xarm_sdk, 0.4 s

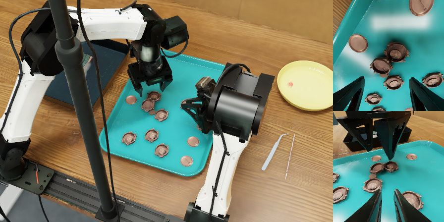R 332 -88 60, 20 93 -30, 97 -23 -7, 13. L 338 21 67, -1 1 -100, 67 -74 -2, 58. Camera -343 -303 999, 55 22 -81, 38 -93 0
right.set_servo_cartesian([331.6, -87.7, 59.6, -166.5, -71.8, 63.5])
right.set_gripper_position(120)
left.set_servo_cartesian([338.5, 21.3, 67.4, -179.1, 0.3, 42.2])
left.set_gripper_position(527)

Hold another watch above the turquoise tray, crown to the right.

right.set_servo_cartesian([335.4, -93.0, 70.8, -174.2, -73.1, 70.8])
right.set_gripper_position(127)
left.set_servo_cartesian([351.1, 23.8, 50.6, -179.6, 6.6, 21.6])
left.set_gripper_position(529)
